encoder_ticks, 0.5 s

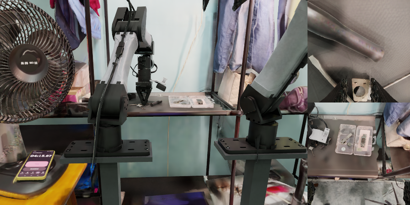R joints 26 65 101 -85 17 18, 222 -134 374, 69 2 -72, 2 -100 -1, 94. L joints -11 138 116 -74 1 84, 428 104 18, -12 2 -99, -99 10 12, 27. Camera -471 102 251, 97 -4 -25, -4 -100 0
2343,2782,3196,1080,2243,2257,94,1918,3619,3362,1206,2055,3001,27

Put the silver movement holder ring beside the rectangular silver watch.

2343,2782,3196,1080,2243,2257,94,1920,3628,3363,1201,2055,3003,22
